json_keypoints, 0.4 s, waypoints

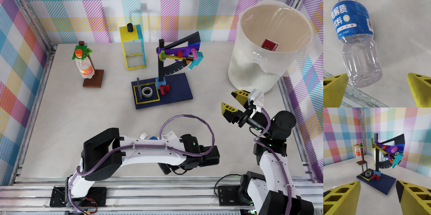R 268 -231 244, 69 72 4, 73 -69 0, 54. L 137 -48 67, 41 16 -90, 54 -83 10, 89. Camera -166 -6 948, 50 1 -87, -1 -100 -1
{"right": {"points": [185.9, -318.2, 239.5, 241.7, -205.8, 243.9, 295.3, -256.6, 243.7]}, "left": {"points": [87.9, -66.9, 175.3, 166.5, -93.7, 72.9, 107.3, -2.8, 61.8]}}

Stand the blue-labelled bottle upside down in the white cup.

{"right": {"points": [185.0, -317.5, 241.1, 241.0, -205.2, 245.7, 294.5, -256.3, 246.2]}, "left": {"points": [86.3, -52.9, 174.7, 166.0, -67.2, 70.4, 104.8, 24.3, 69.2]}}
